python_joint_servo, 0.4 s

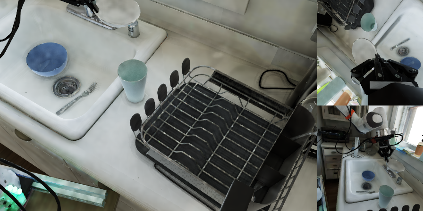R joints -20 -13 8 -136 -24 133 -16, 489 -165 247, 13 -36 -93, -32 87 -38, 4. Camera -128 -498 756, 54 13 -83, 23 -97 0
arm.servo_j([-0.353, -0.235, 0.141, -2.378, -0.413, 2.326, -0.284])
arm.gripper.move(0.004)

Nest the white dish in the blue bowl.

arm.servo_j([-0.207, -0.337, 0.269, -2.512, -0.382, 2.356, -0.227])
arm.gripper.move(0.000)
